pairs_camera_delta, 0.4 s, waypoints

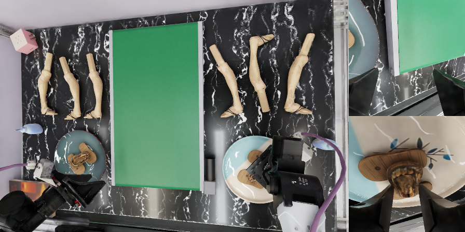R 254 172 641, 21 4 98, 72 67 -18, 40. L -252 197 653, 59 -55 59, 71 0 -71, 88. Camera 705, -20 1 -98

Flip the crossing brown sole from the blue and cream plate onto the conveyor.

R: position x=-21 y=-5 z=-43 rotation rx=+2.1 ry=-6.0 rz=-1.9 grip=-40 | L: position x=+15 y=-8 z=-7 rotation rx=-2.8 ry=+7.8 rz=+4.7
